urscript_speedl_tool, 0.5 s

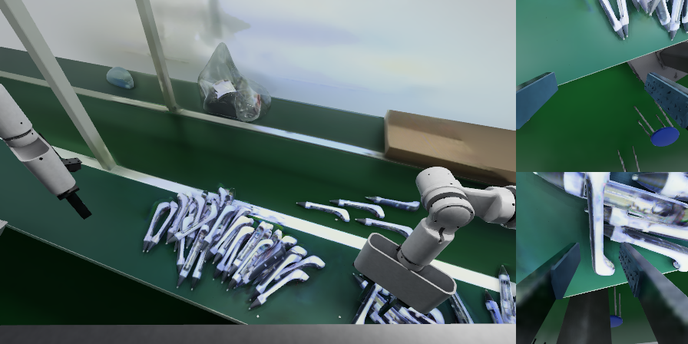R 278 644 181, -12 98 -15, 76 -1 -65, 41. L -432 472 351, 3 100 -6, 78 -6 -63, 94. Base. Camera 709, 0 72 69, 100 -1 0

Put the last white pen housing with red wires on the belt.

speedl(in_tool([-0.044, -0.005, 0.032, -0.01, 0.01, -0.05]), a=5) # right
rq_move(158) # right
speedl(in_tool([0.000, 0.000, 0.000, 0.00, 0.00, 0.00]), a=5) # left
rq_move(0) # left
set_base([0.000, 0.000, 0.000])
